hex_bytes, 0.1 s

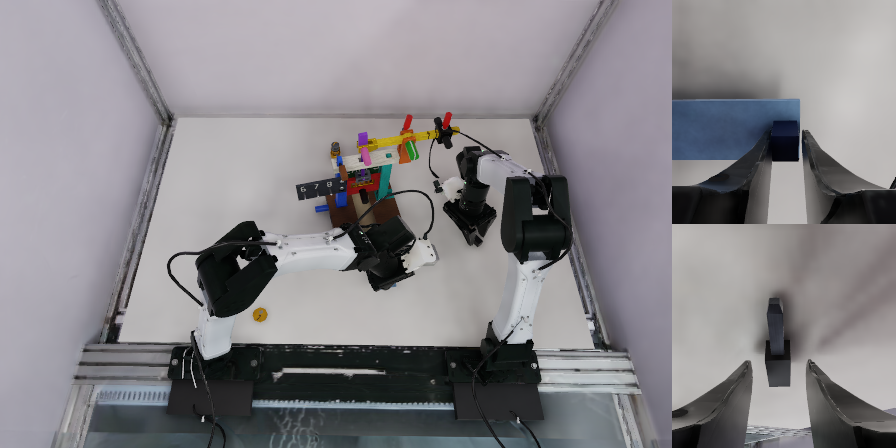R 349 970 512, 7 99 -9, 82 -1 57, 38. L 113 932 371, 48 87 8, 22 -3 -98, 18. Camera 990, -1 87 49, 100 1 0

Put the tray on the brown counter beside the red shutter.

8008008008008008009178037F1802800800800FFF
